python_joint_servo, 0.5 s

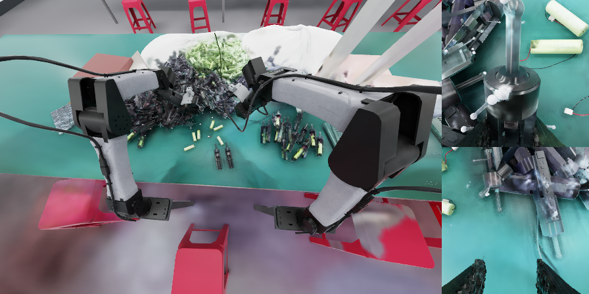R joints 27 117 93 -41 -6 -20, 426 -67 99, 31 28 -91, 74 -67 5, 38. L joints -5 136 107 -54 44 94, 462 150 53, 1 -71 -71, -97 15 -17, 26. Camera 48 -14 563, 39 5 -92, 6 -100 -3
right.servo_j([0.477, 2.050, 1.628, -0.720, -0.112, -0.354])
right.gripper.move(0.038)
left.servo_j([-0.085, 2.374, 1.860, -0.936, 0.775, 1.646])
left.gripper.move(0.026)

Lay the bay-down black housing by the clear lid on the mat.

right.servo_j([0.392, 2.289, 1.993, -0.925, -0.228, -0.721])
left.servo_j([-0.083, 2.306, 1.738, -0.809, 0.832, 1.496])
left.gripper.move(0.000)
